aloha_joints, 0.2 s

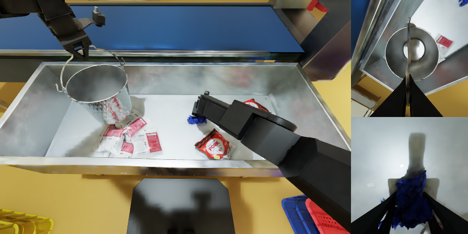R joints -41 3 63 -37 -69 -43 43, 613 -116 15, 16 -6 -99, -28 -96 1, 57. L joints 101 -52 -113 88 85 -11 -74, 598 326 407, 11 11 -99, -73 -67 -15, 3. Torso joints 103. Base. Camera 217 25 682, 50 1 -87, 1 -100 -1
[1.768, -0.907, -1.980, 1.534, 1.491, -0.194, -1.294, 0.03, -0.709, 0.056, 1.101, -0.640, -1.212, -0.745, 0.745, 0.57, 0.103, 0.000, 0.000, 0.000]

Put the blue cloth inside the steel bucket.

[1.757, -0.853, -1.969, 1.573, 1.528, -0.063, -1.312, 0.00, -0.742, 0.038, 1.101, -0.605, -1.212, -0.738, 0.760, 0.16, 0.103, 0.000, 0.000, 0.000]
